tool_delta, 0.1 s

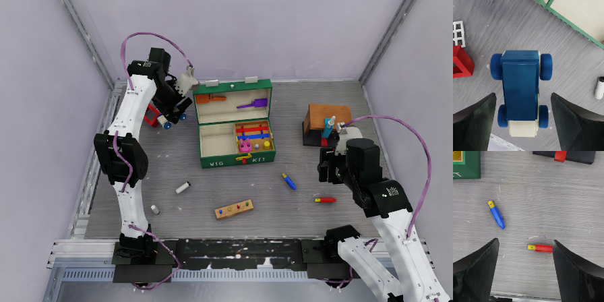R 289 740 368, -7 64 76, 100 0 9, 59. L -212 766 592, 23 94 26, 60 7 -79, 60. Camera 955, -2 87 50, 100 2 0

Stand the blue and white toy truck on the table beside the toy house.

R500500500500500500500 L537436489513520473459
